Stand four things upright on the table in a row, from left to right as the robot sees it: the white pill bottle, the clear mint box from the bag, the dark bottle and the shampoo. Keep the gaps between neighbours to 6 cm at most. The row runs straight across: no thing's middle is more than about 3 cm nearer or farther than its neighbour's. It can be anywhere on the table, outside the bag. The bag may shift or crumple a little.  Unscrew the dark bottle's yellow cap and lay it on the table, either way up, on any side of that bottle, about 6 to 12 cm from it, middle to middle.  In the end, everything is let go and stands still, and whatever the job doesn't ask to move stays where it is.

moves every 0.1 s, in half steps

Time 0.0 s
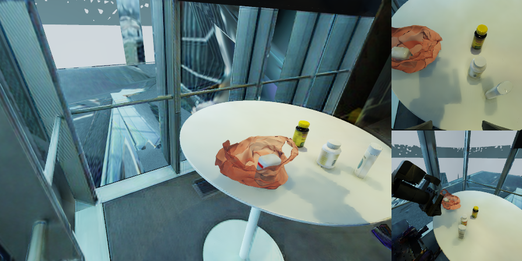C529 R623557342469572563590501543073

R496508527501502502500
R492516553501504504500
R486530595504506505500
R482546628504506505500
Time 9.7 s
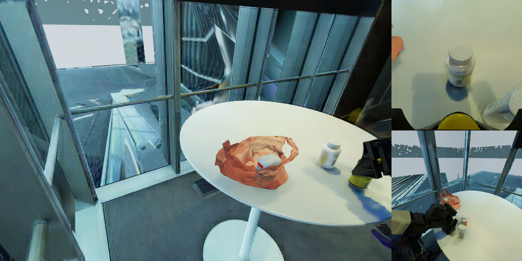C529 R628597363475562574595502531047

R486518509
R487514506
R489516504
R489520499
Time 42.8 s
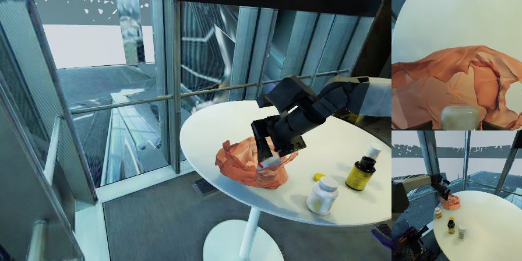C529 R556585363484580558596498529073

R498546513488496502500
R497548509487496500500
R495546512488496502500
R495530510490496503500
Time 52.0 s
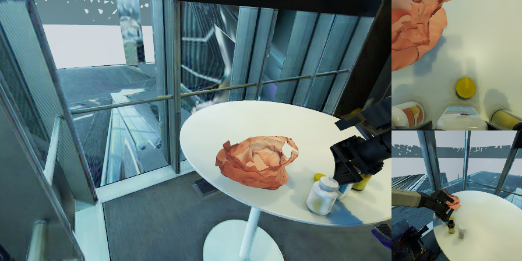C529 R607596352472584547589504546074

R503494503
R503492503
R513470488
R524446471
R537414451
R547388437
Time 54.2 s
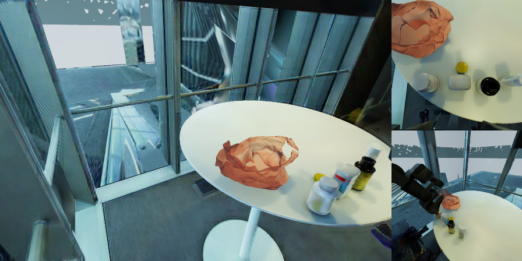C529 R616562337473584546589504546074

R499494504
R499496504
hold
hold
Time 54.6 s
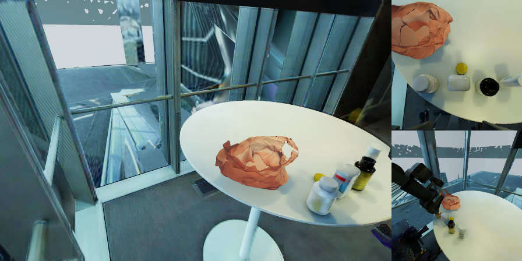C529 R616562338473584547589504546074

hold
hold
hold
hold
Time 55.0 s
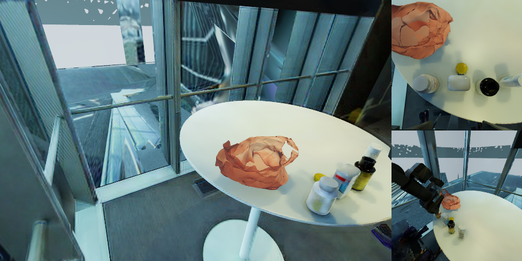C529 R616562338473584547589504546074

hold
hold
hold
hold
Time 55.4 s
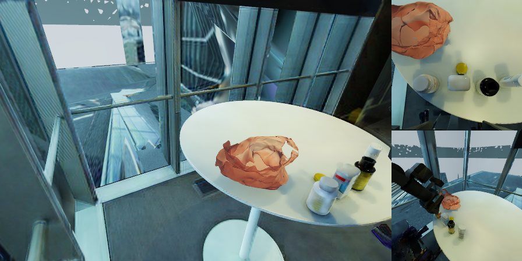C529 R616562338473584547589504546074

hold
hold
hold
hold
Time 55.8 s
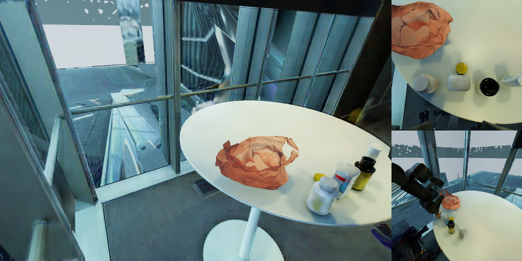C529 R616562338473584547589504546074

done
